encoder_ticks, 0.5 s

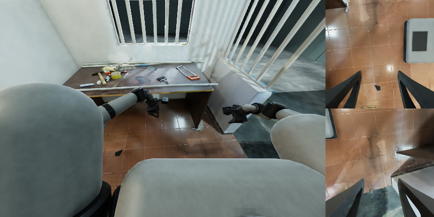R joints -1 76 -7 -108 -8 4 -56, 491 -382 89, 26 19 -95, 96 -7 26, 56. L joints -34 36 -43 -96 -15 31 -69, 535 95 93, 0 -35 -94, -100 2 0, 60. Torso joints 616. Base. Camera 63 58 622, 70 0 -72, 0 -100 0
2040,2916,1966,820,1961,2097,1407,56,1666,2459,1557,956,1881,2398,1257,60,616,0,0,2048

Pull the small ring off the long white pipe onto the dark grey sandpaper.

2040,2916,1966,820,1961,2097,1407,55,1666,2459,1557,955,1881,2399,1258,60,616,22,-10,2050
